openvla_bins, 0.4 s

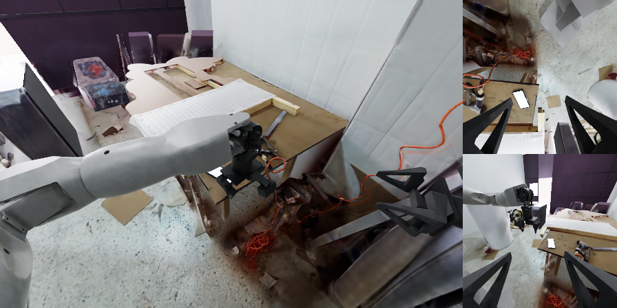R 330 78 381, -87 -28 41, 49 -61 62, 89. L 29 101 542, 0 72 70, -74 47 -48, 89. Base. Camera 751, 0 -72 -70

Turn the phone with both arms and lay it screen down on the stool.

128 128 128 128 128 128 252 128 128 128 128 128 128 253 144 126 131
